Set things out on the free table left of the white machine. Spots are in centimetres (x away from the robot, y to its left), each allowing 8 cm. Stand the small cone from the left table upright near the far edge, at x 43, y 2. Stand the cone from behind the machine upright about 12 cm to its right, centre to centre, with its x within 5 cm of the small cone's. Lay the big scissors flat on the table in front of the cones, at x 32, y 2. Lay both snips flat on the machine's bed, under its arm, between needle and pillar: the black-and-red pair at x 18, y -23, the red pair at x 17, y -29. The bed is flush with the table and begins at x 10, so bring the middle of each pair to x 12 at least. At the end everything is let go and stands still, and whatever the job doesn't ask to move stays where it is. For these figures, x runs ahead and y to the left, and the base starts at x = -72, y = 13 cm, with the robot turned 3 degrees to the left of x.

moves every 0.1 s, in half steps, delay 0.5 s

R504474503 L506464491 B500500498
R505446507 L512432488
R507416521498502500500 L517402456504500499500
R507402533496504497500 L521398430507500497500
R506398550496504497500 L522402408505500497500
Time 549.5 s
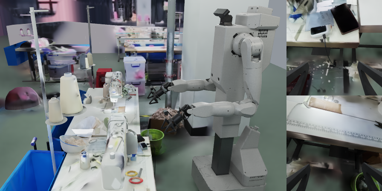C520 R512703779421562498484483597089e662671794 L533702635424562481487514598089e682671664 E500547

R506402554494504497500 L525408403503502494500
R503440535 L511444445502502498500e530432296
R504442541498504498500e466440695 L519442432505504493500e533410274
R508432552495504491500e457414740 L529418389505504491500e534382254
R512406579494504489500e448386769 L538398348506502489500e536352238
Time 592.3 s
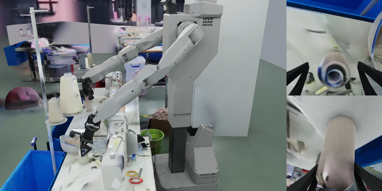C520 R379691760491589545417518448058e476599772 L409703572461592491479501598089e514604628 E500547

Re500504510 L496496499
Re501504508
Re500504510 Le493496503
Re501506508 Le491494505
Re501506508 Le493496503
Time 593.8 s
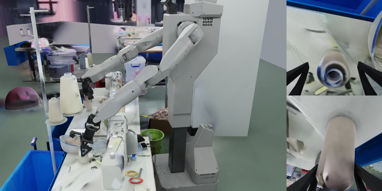C520 R379691759491589545417518447058e476598772 L410704573462592491479501598089e514605628 E500547

R500500502500500500530 L498500500502500500460e491498509
R498500502500500502530 L500500500500500500460e491498509
R500502500500500500522 L494496499500498500464
L495500505500500500485
L495500505500500500487e503500496
R501502494 L493498505502502502487
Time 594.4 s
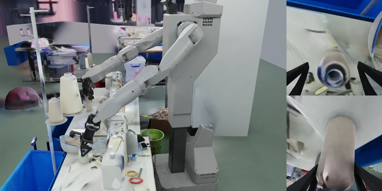C520 R379691759491589545417518447066e476599772 L411705573463592492479500598075e514605628 E500547

R501502496 L496494499502500502487
R501500496e499500508 L502498490e507502493
Re499500508
R499482494 L505504497
R502466486
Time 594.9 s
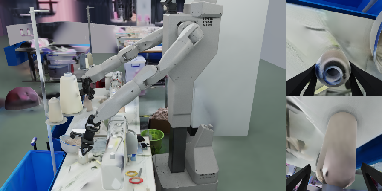C520 R379691761491589545416518448087e476598773 L410705574462592493479499598052e513605630 E500547

R509440479494508499500 L497480504
R511420483490516498500 L502462498
R516414498483528495500e483474586 L517432482
R526420504475538492500e489480587 L538416461
R532446517471542493500 L559398460497498504490e627484388
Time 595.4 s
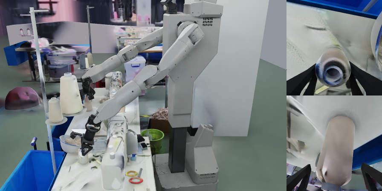C520 R380688756491589545417518447087e475597777 L411705573463592491478501598052e516605626 E500547

R537466524471542493500 L574384467497500508490e643476388
R538478530473540494500 L583378499497506508490e650466392
R540482528472540496500 L590372522497510508490e652450396
R540484528472542500500 L582368557497518510490e640442406
R540486530472542500500 L574366586497522510490e626434416
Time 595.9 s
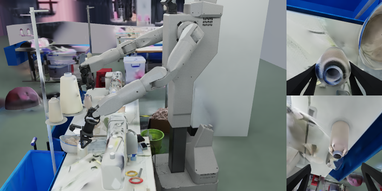C520 R385667751503596527406513467087e471591795 L412690573461592491478500597052e530603611 E500547

R545492537474540500500e545518604 L559378616497528510490e599438434
R547496538473540502500e555524604 L542392636497530508490e570446452
R548494540475542504500 L522420645499528506490e534466475
R550500540477542507500 L503446636499526506490
R559508539477542507500 L484470627499522504490
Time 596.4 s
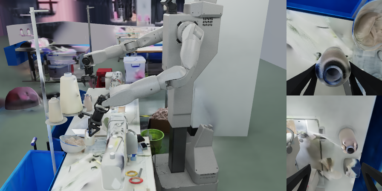C520 R392658755508600497400508501087e477593818 L425670578456590493483500599052e552597595 E500547

R565518563475548506500e563418643 L475476624500520502490
R555510527483532503500e523392613 L477474581500512502490e466484509
R554490541480544509500e537398625 L468474586500514502490e456488509
R547466562475558516500e573432631 L458470591498514502490
R562470584473568518500e611462636 L442474604497514504490
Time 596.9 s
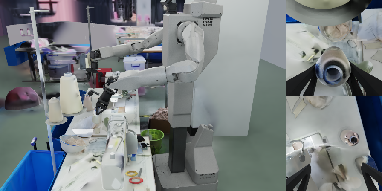C520 R398652763493596474406503534087e488597838 L430655610452588503505500600052e561590589 E500547

R586490596473574518500e637480637 L441490635502518500490
R610508600473576516500e653484635 L444506641500518498490e409514553
R621510604475578518500e660474630 L443508633500514498490e407502552
R628506615476580523500e662456628 L434496625500512500490
R627502621478578523500e656442619 L424486614498512502490
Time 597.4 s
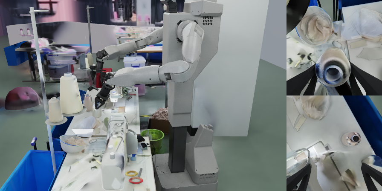C520 R402648765475589462416499555087e500592856 L422654635454589508518500598052e548593596 E500547

R613506607483568518500e631442597 L452484576500508502490e434478536
R622512612485564516500e625430592 L459494581500508500490e435478539
R610516598490552511500e602432574 L469488542
R614516604490552513500e599420570 L451492557495506503490
R595516581493538509500e575430552 L471490556500506502490e455478530
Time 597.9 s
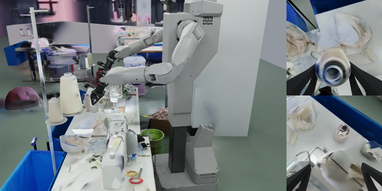C520 R413648776451579462436498577087e517589871 L411660662459590512528500596052e531596606 E500547

R602524590495534509500e569418549 L462504579498508500490e438476549
R579526565497520504500e547438534 L472490563502506500490
R582530575499522504500e544430531 L449490571497506504490
R588532586499522508500 L448506603500510500490e431484581
R603542595499520508500 L441524621498510500490e417482605
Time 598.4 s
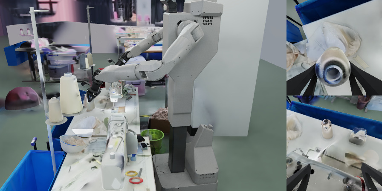C520 R428647793430567475466499594087e534579884 L404663677461591512533502594052e517594617 E500547

R603558603501518504500 L442528637500512500490
R596560600500514502500 L437526644502512502490e429494635
R588566597500512502500 L437546632500510502490e439502648
R586572596502510502500 L440564626500508502490e448510668
R583582594502508500500 L448584613500508502490e465526677
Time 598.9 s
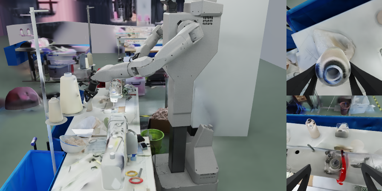C520 R446650811419557487485500599087e545564892 L396670693465593513538501593052e505592631 E500547

R581588589502506500500 L455598606500508502490e480534695
R574594584502506500500 L470598586500506502490e494538681
R571602578500506498500 L483596568e506540673
R563610566498504498500 L496584552e512536646
R557616563500502500500 L504570537e516528622
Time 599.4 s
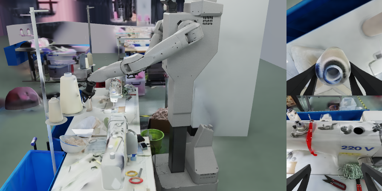C520 R465665834414550494494500600087e551555894 L386680715466593517543500590052e494594656 E500547

R535608546 L508546526e515518589
R520600527 L507524519
R502574510 L504508515
R493554503e519552485 L496500501
R496528501e516528490 L496498499
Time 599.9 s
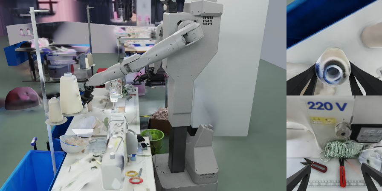C520 R477687853412546496495499600087e554564893 L380696724465592518545500589052e493599681 E500547

R513518506
R533520507501502492500 L500496510
R527514506501502494500 L500494512
R515506506 L500494512
R514506504 L499496504
